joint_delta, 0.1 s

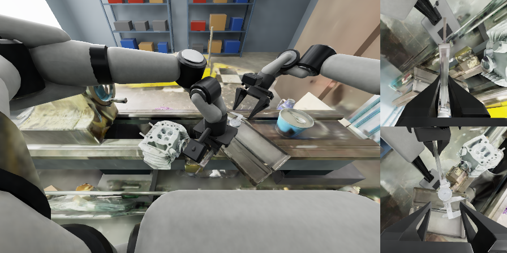R joints -56 63 -45 -108 25 -8 -95, 423 -127 225, -39 47 -79, 78 63 -1, 62. L joints -81 42 -75 -122 -24 -56 -66, 288 -13 181, -8 -9 -99, 61 78 -12, 15. Torso joints 704. Base. Camera 64 59 518, 70 0 -72, 0 -100 0

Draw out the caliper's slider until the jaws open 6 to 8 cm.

R500498502500500500501501 L499500500500499500502485 B500500500
